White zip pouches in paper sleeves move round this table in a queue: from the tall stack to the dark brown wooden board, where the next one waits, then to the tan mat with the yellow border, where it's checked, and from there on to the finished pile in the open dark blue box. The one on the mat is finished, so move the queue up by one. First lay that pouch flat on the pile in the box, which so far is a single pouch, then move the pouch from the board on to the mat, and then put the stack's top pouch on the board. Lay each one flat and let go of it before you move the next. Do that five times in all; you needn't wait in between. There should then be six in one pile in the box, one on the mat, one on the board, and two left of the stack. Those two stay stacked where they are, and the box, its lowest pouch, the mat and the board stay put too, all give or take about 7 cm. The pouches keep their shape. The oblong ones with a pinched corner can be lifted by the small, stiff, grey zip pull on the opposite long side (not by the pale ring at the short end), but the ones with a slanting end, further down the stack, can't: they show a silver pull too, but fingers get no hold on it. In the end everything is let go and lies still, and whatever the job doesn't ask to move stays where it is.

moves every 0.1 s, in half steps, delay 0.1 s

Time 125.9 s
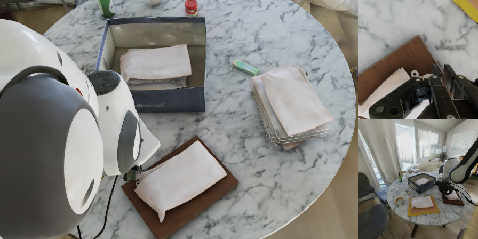C556 R456707351500600500497500600014e455552279

hold
hold
hold
hold
hold
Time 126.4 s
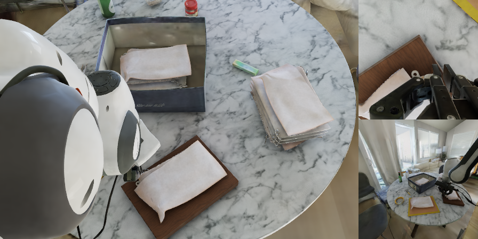C556 R456707350499600500497500600013e455552279

hold
R497492503
R496486501
R494466500
